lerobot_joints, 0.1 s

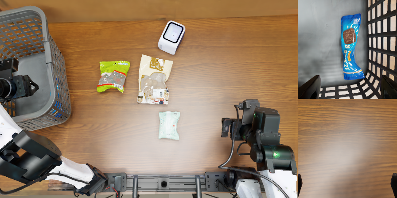R joints -4 41 35 -52 -3 -3, 206 -259 143, 56 1 -83, 1 -100 0, 99. L joints 43 105 105 -78 15 29, 312 481 217, 33 -6 -94, 19 -97 13, 64. Camera 33 34 904, 33 3 -95, -1 -100 -3
{"right_j1.pos": -4.1, "right_j2.pos": 41.1, "right_j3.pos": 35.3, "right_j4.pos": -52.1, "right_j5.pos": -3.4, "right_j6.pos": -2.5, "right_grip.pos": 97, "left_j1.pos": 43.2, "left_j2.pos": 105.2, "left_j3.pos": 105.0, "left_j4.pos": -77.5, "left_j5.pos": 15.3, "left_j6.pos": 28.7, "left_grip.pos": 63}

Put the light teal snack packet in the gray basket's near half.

{"right_j1.pos": -4.1, "right_j2.pos": 41.1, "right_j3.pos": 35.3, "right_j4.pos": -52.1, "right_j5.pos": -3.4, "right_j6.pos": -2.5, "right_grip.pos": 97, "left_j1.pos": 44.6, "left_j2.pos": 95.4, "left_j3.pos": 112.1, "left_j4.pos": -85.3, "left_j5.pos": 17.5, "left_j6.pos": 27.7, "left_grip.pos": 63}
